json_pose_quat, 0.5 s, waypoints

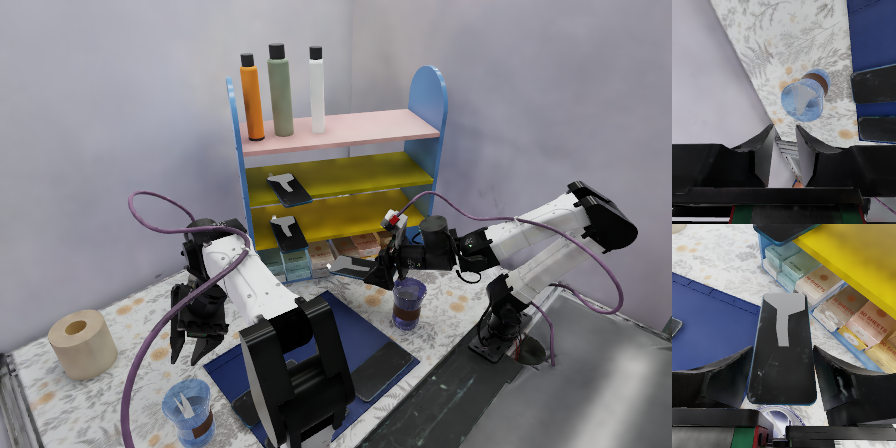R 280 -141 134, 90 33 -29, 35 -93 5, 74. L 301 325 198, 35 35 -87, -36 -81 -47, 26. Camera -201 457 750, 60 -59 -54, -70 -71 0
{"right": {"position": [0.280, -0.141, 0.134], "rotation": [0.088, -0.786, -0.159, -0.591], "gripper": 0.074}, "left": {"position": [0.301, 0.325, 0.198], "rotation": [0.219, -0.940, 0.222, -0.137], "gripper": 0.026}}

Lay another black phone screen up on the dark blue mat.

{"right": {"position": [0.300, -0.071, 0.154], "rotation": [0.179, -0.736, -0.227, -0.613], "gripper": 0.050}, "left": {"position": [0.354, 0.330, 0.186], "rotation": [0.137, -0.966, 0.185, -0.119]}}
